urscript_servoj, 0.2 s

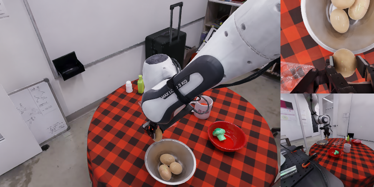R joints 26 46 -16 -101 18 143 7, 632 130 131, -2 -1 -100, 10 99 -1, 44. Camera 302 505 750, 58 -51 -63, -69 -72 -4
servoj([0.4615, 0.7978, -0.2773, -1.7714, 0.3160, 2.5043, 0.1135])
rq_move(128)

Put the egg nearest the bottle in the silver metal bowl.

servoj([0.5414, 0.6931, -0.2830, -1.9477, 0.3280, 2.5950, 0.1909])
rq_move(244)
